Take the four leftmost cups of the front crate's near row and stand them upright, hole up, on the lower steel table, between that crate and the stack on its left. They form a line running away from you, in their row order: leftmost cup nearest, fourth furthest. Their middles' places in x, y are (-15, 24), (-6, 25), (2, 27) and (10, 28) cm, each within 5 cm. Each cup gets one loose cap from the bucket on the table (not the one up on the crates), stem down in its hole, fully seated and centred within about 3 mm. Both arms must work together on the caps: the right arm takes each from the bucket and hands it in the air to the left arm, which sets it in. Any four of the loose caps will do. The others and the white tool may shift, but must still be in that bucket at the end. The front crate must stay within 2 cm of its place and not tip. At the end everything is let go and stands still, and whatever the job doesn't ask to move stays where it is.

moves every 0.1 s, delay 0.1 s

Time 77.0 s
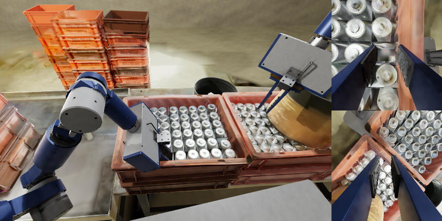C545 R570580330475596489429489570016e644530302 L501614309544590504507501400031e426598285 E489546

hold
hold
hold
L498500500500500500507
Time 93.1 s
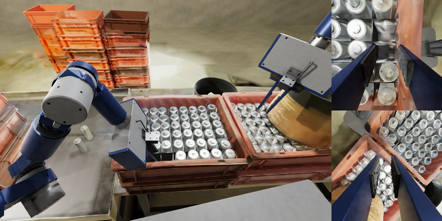C545 R570580330475596489429489570016e644530302 L490613309535594502505500400032e421593289 E488546

L500504500
L500504500
L500504500
Le506504496
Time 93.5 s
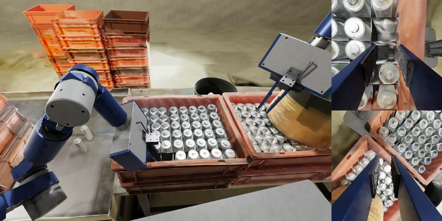C545 R570580330475596489429489570016e644530302 L491614309535594502505500400032e422594288 E488546

Le506503497
hold
hold
hold
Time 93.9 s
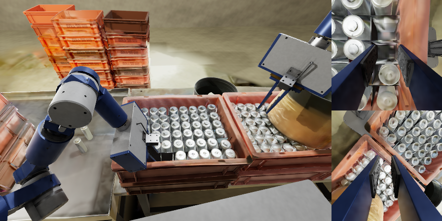C545 R570580330475596489429489570016e644530302 L491615309535594502505500400032e422596287 E488546

L498500498500499500507
L496501497500499500507
L496501498
L496501498
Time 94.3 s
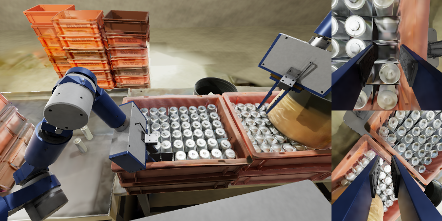C545 R570580330475596489429489570016e644530302 L490614309536593503507501400037e422596286 E488546

L495501498e504505496
L495500498e506505496
L496500499
L496501499
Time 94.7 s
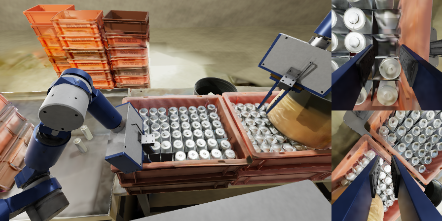C545 R570580330475596489429489570016e644530302 L488615309535594503507501400038e422598285 E488546

L496501499
L496500499
L496500498
L495500498
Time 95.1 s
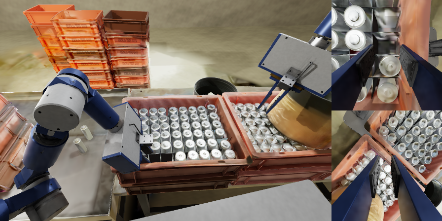C545 R570580330475596489429489570016e644530302 L487615308536593503507501400038e422599285 E488546

L495501499e504504496
L495501499e505504496
L497500499
hold
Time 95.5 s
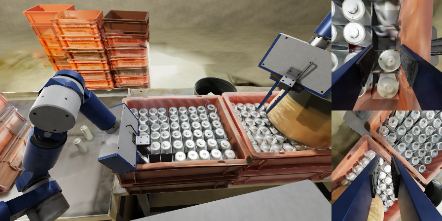C545 R570580330475596489429489570016e644530302 L484615308535594503507501400038e422600284 E488546

hold
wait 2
L500500500500500500495
L500500500500500500495
L500500500500500500489
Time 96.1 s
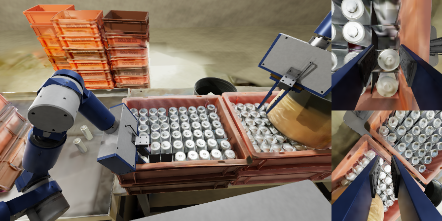C545 R570580330475596489429489570016e644530302 L484615308535594503507500400035e422600284 E488546

L500500500500500500489
L500500500500500500489
L500500500500500500495
L500500500500500500495
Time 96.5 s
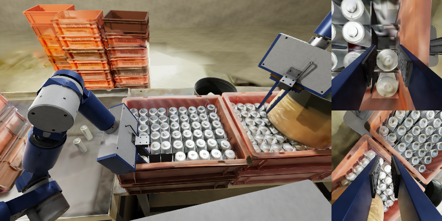C545 R570580330475596489429489570016e644530302 L484615308535594503507500400030e422600284 E488546

L500500500500500500495
L500500500500500500505
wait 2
L500494500
L500488500
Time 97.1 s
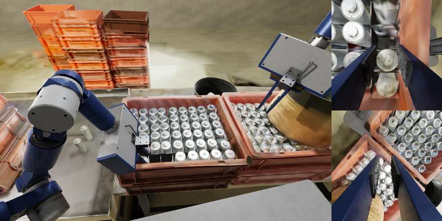C545 R570580330475596489429489570016e644530302 L484615308535594502506500400030e423600284 E488546

L500485501
L500485501
L500486500
L500486500
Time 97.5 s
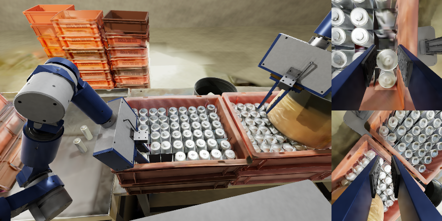C545 R570580330475596489429489570016e644530302 L484609308535594503506500400030e425596286 E488546

L500485500
L501485500
L501490500
L500491500
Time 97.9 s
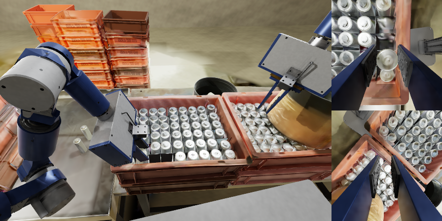C545 R570580330475596489429489570016e644530302 L484604308535594503506500400030e427592288 E488546

L500487500
L500485500
L500485500
L500486500
